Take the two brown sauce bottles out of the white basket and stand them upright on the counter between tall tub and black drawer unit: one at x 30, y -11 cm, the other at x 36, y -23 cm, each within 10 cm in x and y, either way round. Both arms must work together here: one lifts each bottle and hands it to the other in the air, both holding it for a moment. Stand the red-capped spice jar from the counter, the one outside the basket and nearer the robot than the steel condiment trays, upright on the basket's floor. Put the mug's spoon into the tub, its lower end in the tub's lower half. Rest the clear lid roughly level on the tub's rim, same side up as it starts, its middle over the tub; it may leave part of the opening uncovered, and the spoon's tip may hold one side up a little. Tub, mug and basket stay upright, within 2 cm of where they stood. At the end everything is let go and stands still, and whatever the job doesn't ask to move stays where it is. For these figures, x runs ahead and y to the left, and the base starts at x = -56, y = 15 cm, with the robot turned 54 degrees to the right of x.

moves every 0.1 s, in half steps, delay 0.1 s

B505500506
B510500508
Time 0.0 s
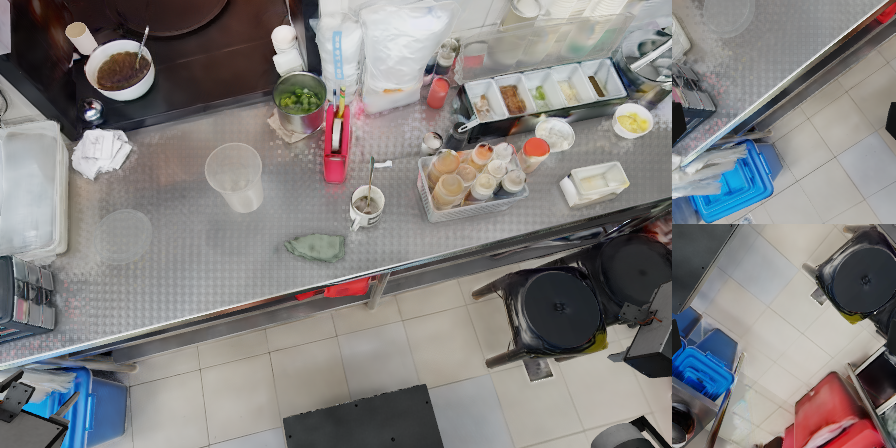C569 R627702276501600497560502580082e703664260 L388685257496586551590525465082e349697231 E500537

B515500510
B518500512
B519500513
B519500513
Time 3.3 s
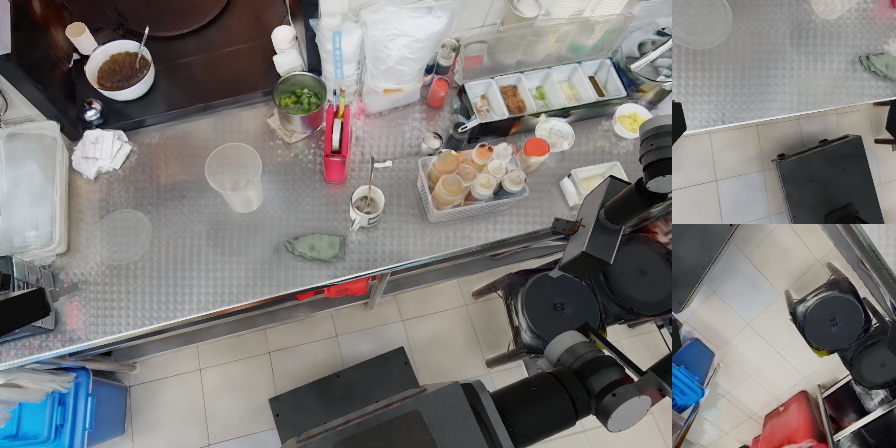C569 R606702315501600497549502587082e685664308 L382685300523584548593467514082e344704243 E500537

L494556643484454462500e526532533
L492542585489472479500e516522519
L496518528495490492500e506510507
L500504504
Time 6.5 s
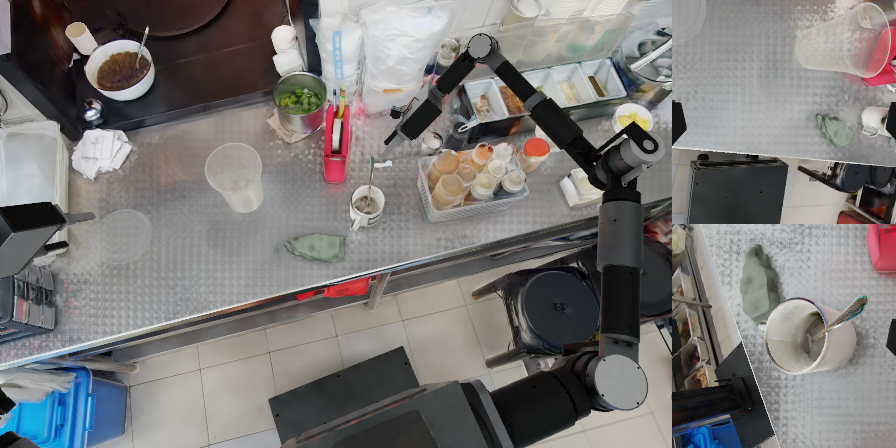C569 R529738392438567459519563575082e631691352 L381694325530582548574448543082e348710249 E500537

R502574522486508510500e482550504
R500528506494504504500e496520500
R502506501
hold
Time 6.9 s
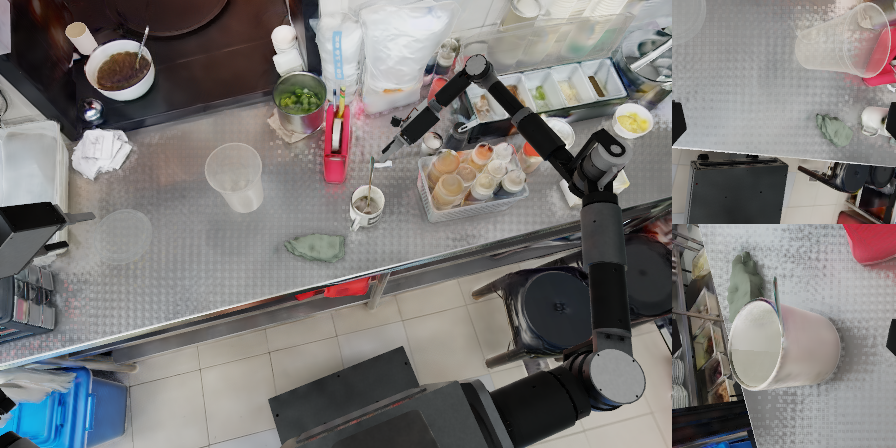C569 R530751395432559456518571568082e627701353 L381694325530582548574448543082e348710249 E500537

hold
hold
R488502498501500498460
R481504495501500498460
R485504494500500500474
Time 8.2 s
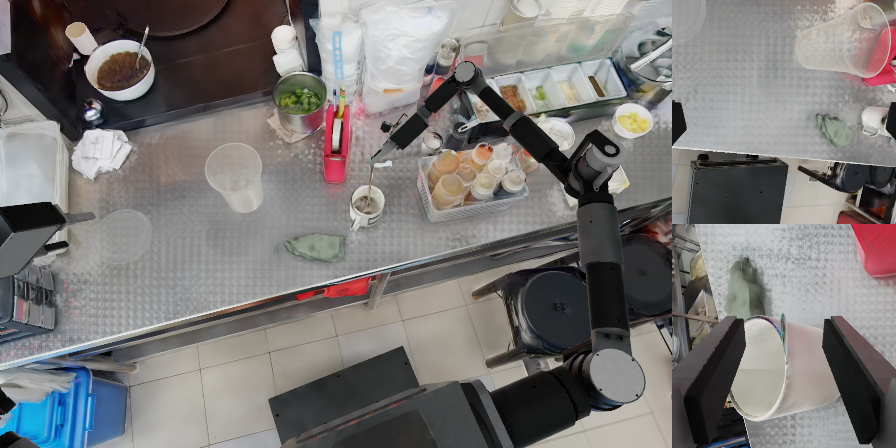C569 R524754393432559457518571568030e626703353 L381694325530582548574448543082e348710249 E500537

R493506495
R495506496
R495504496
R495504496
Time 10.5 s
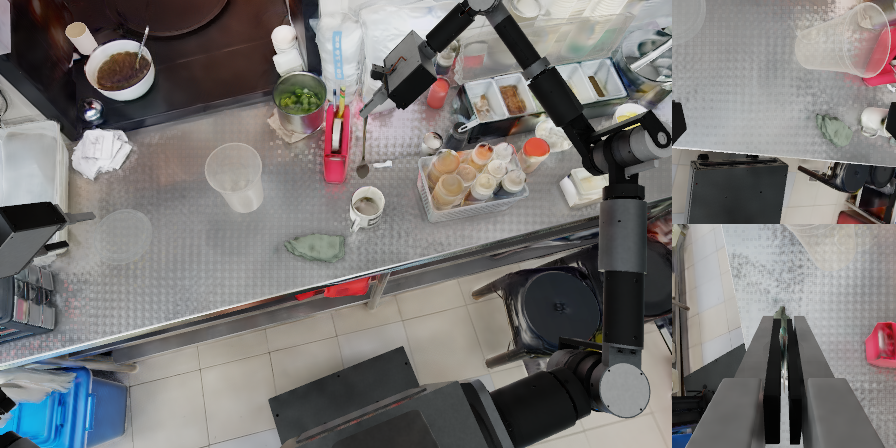C569 R514692388435571471502539592002e620672351 L381694325530582548574448543082e348710249 E500537

R499488497
hold
hold
hold
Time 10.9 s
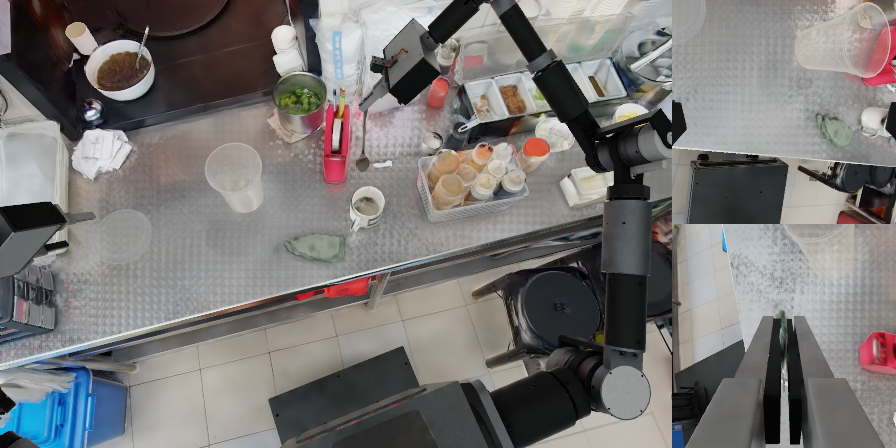C569 R513687387436572473500535594002e617668350 L381694325530582548574448543082e348710249 E500537

R480504503504500501499e489502502
R424510508513498505499e454502504
R359516507523494508499e407502504
R310522500531490509499e371506497
R283528482536488511499e352510486
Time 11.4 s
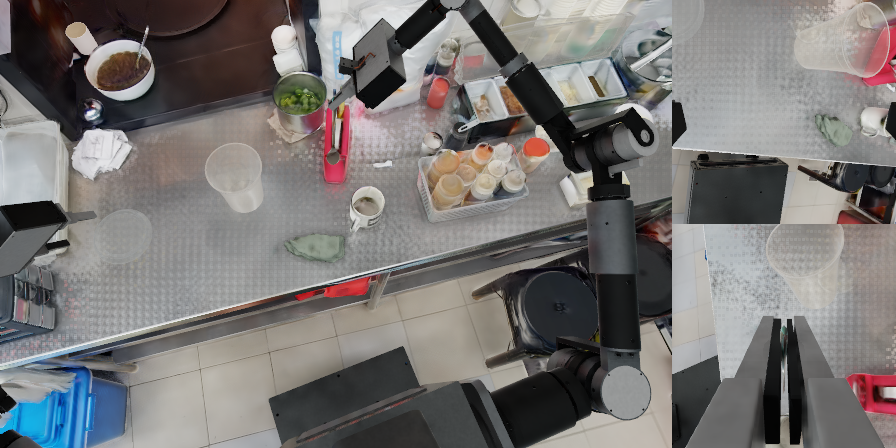C569 R492690390433572482497522597002e605669349 L381694326531582548574448543082e349710250 E500537

R277530463536486513499e351514475
R303528451532486512499e365516467
R345522452526490510499e395514468
R408514462515492506499e436508476
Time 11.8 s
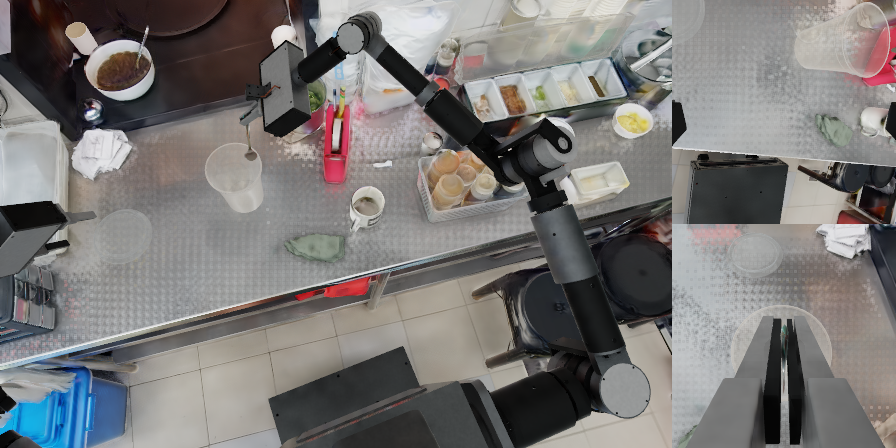C569 R449695383427568494487495599002e577671345 L381694325531582548574448543082e348710249 E500537

R465506481e474504490
R494500498
R500500500
hold
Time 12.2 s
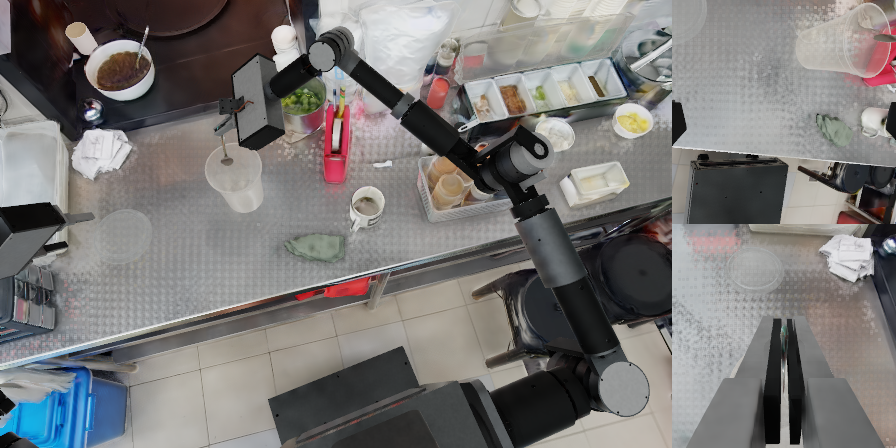C569 R439696379426567495485490598002e569674343 L381694325530582548574448543082e348710249 E500537

hold
R491558512e499530508
R476688523e504598525
R474782514e508648529
R488738493e510626519
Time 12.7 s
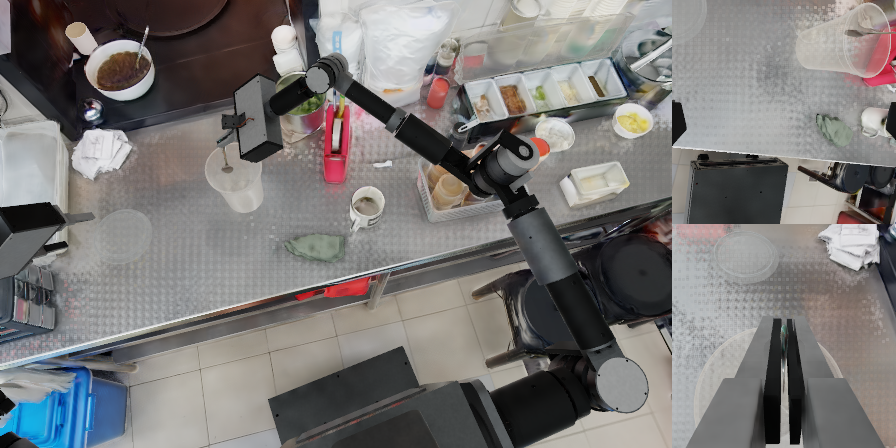C569 R436722383426567496485489598002e570684345 L381694325530582548574448543082e348710249 E500537

R500606489e506556507
R502518494
hold
hold
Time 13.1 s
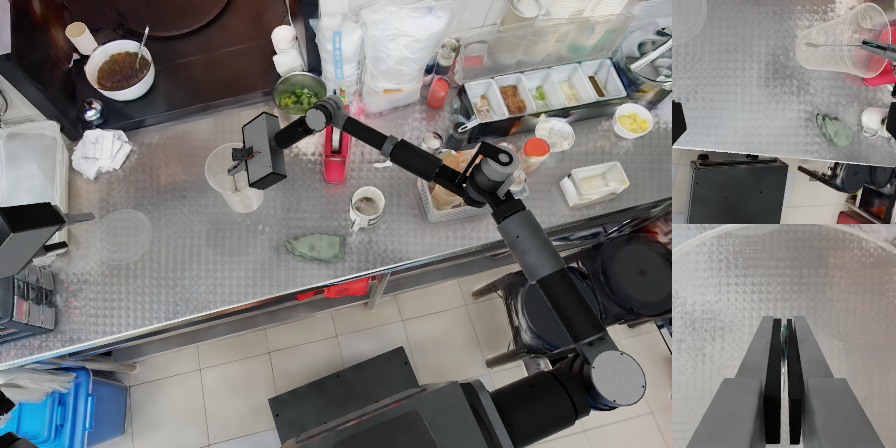C569 R435744381427568495484491598002e571698347 L381694325530582548574448543082e348710249 E500537

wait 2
R499510502
R497520503
R497512501500500500525
R500504500500500500525
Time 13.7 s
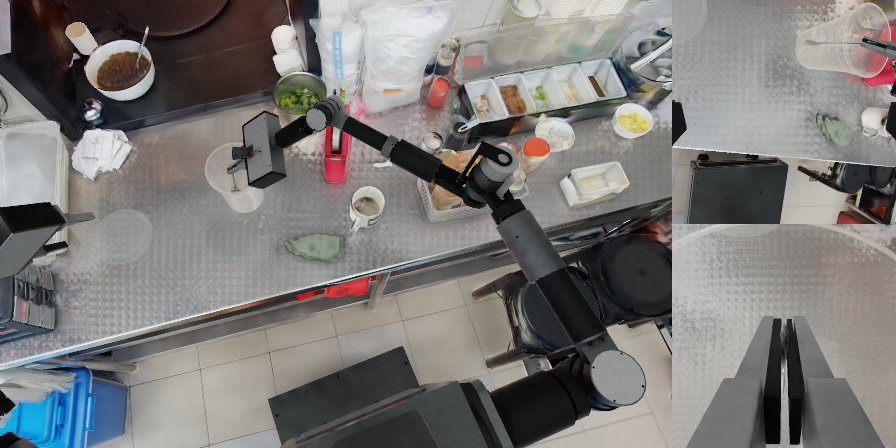C569 R435745382426567495485491598010e571698347 L381694325530582548574448543082e348710249 E500537

R500502500500500500507
hold
hold
hold
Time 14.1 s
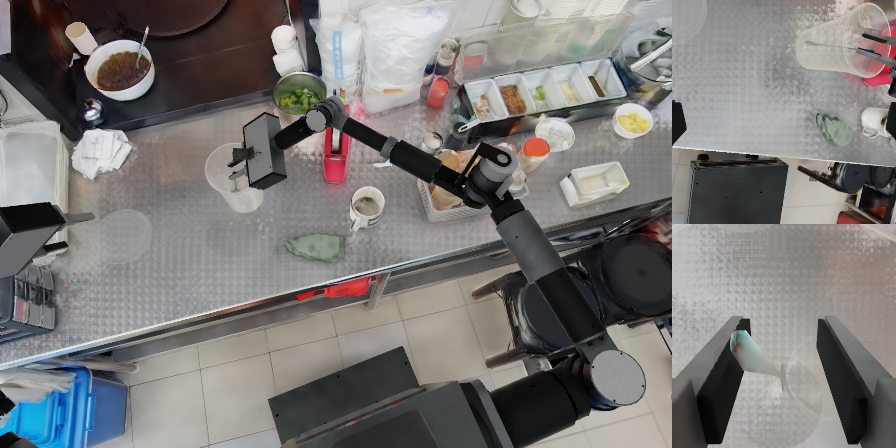C569 R435746382426567495485491598026e571698347 L381694325530582548574448543082e348710249 E500537

R501488498
R500476500
R500472500
R499470502
R500476500
R500476500500500500540
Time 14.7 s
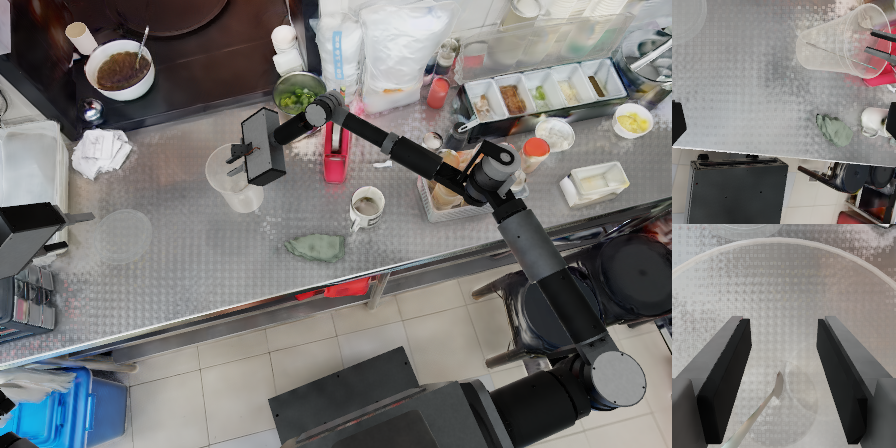C569 R435741382426567495485490598026e571696347 L381694325530582548574448543082e348710249 E500537

R499472502500500500540
R497470501500502500529
R498474499500500500516
R500486500
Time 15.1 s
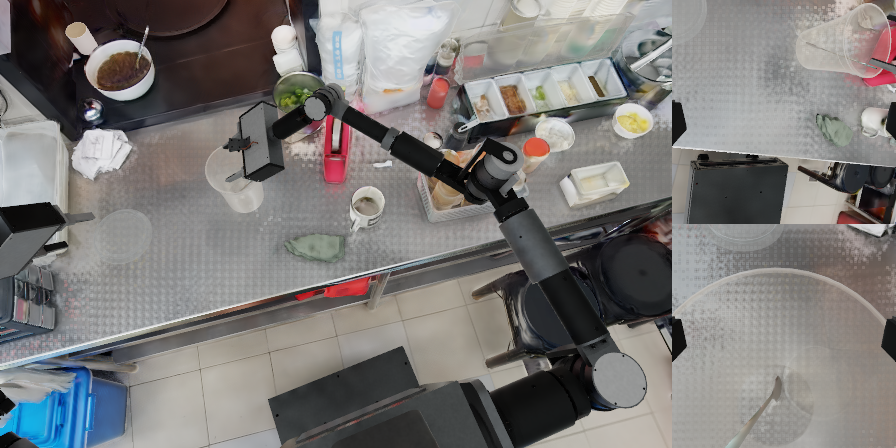C569 R435735382426568495485491598080e570693346 L381694325530582548574448543082e348710249 E500537

R500496500
hold
hold
R516498504505498498500e509492504
R555494514517488489500e537474514
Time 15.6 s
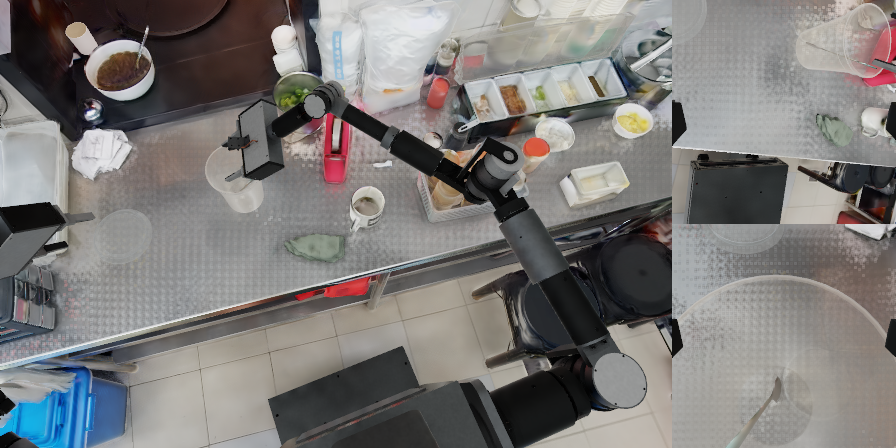C569 R435734381427568495484490598081e571691347 L381694325530582548574448543082e348710249 E500537

R608490525532474478500e571450520
R665492534544466469500e609430524
R716496538547460460500e642416519
R763504534544454452500e661410505
